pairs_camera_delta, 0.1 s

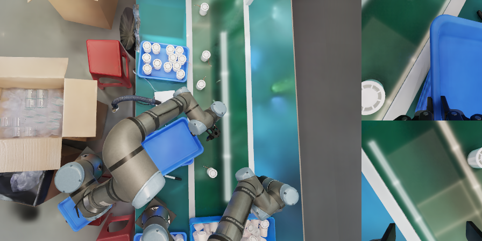R 413 330 1061, -12 7 99, -87 -49 -7, 87. L 86 81 1110, -30 44 85, -73 46 -50, 13. Camera 1242, 12 -7 -99

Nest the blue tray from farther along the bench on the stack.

R: position x=+0 y=+0 z=+0 grip=-1 | L: position x=-10 y=+57 z=+9 rotation rx=-5.2 ry=+1.4 rz=+16.4 grip=-13
